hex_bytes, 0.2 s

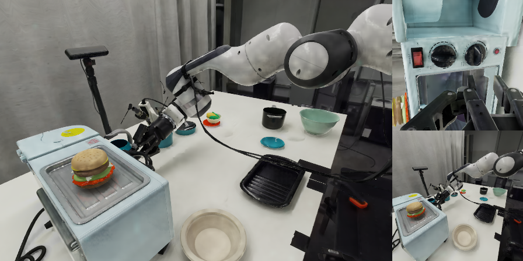R -214 378 568, -59 34 -74, 20 94 27, 29. Camera 488, -1 46 89, 100 3 0

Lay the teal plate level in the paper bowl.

72F8276F274377773E94C
